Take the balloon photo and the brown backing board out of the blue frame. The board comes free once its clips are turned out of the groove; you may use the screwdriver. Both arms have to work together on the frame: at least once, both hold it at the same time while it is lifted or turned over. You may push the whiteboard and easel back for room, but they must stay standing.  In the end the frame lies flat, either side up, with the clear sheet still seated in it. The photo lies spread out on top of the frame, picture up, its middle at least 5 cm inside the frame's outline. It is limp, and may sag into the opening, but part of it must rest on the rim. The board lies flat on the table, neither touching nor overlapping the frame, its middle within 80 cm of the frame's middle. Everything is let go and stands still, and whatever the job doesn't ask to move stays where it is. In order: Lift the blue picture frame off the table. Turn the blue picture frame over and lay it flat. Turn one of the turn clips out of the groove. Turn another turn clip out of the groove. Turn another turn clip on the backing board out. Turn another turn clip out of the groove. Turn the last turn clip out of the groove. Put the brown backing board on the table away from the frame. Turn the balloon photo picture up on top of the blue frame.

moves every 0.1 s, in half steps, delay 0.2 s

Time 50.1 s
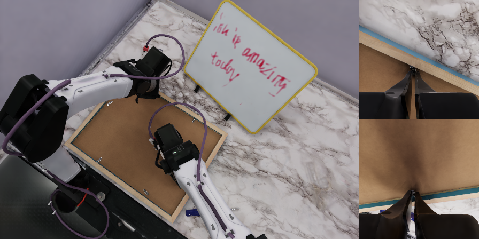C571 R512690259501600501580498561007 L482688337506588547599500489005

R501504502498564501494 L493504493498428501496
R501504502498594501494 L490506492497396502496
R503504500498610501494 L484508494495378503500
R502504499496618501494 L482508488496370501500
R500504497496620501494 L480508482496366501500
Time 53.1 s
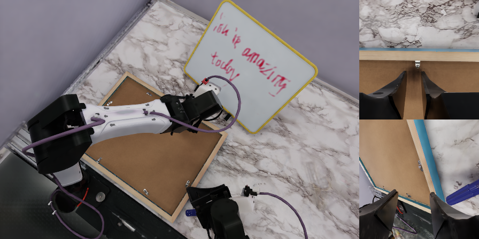C571 R517675250480571567532570436051 L518685311528584546584502445022

R488402521562524564506 L509484496500506497500
R486404515557520565509 L507486495500506497500
R482406510555518564506 L507486495
R483404514547512550500 L506486498
R483404521540506536500 L506486498
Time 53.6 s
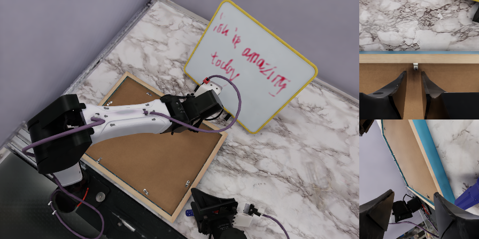C571 R518675248476549584498586449064 L519685311530584546583501444022

R485398528537504525500 L504486499
R487410524533502516500 L506486501
R488426518527500511500 L504486502
R489434515523500508500 L504488502
R489440512520498508500 L504490502
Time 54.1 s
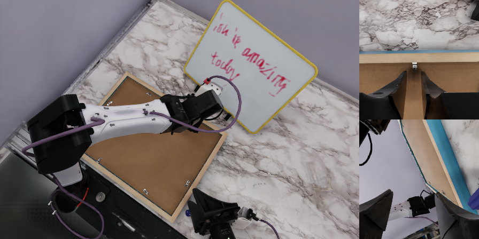C571 R517671249474537589482589457066 L519684311530584545582501443022

R491450511516500506500 L503494500
R494466512512500504500
R494482509506500501500
R498496504
R498506501
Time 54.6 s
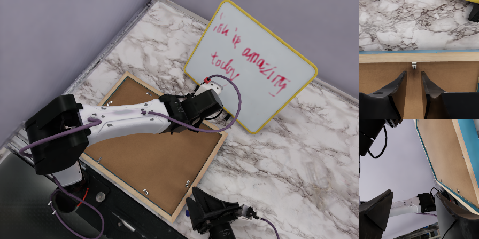C571 R516663251473527592479592466066 L519683311531583546582500443022

R499510498
R499512498
R502510499
R502510499
R502508499
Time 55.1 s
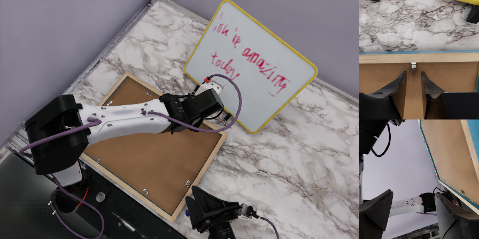C571 R515662251473526593478592468066 L520683311532583546582500443022

R502506499
hold
hold
hold
hold
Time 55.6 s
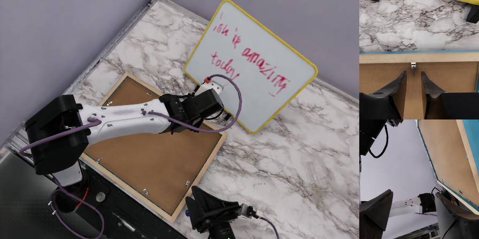C571 R515663251473528592479592466066 L520683311532583546582500443022

hold
L499504506500494500500
L500506510500488500500
L500514510500488500500
L499522508498490501500
L495528506500492503500
L496534508498494504500
